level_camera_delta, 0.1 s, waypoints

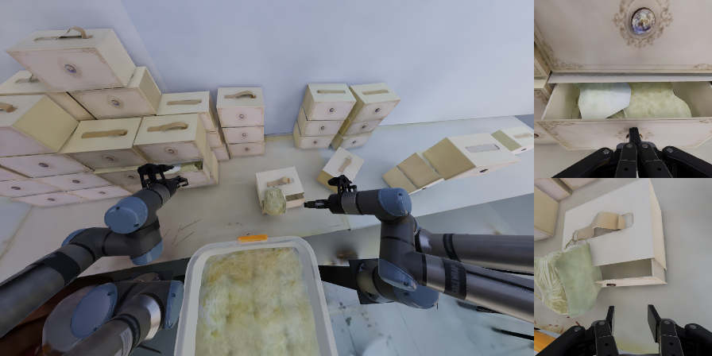R 213 617 221, -49 83 25, 87 46 19, 42. L -359 577 317, -12 68 72, 98 -1 17, 0. Camera 785, 4 87 49, 100 -4 0

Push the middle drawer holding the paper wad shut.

R501500499500500500501 L492499538501501500501
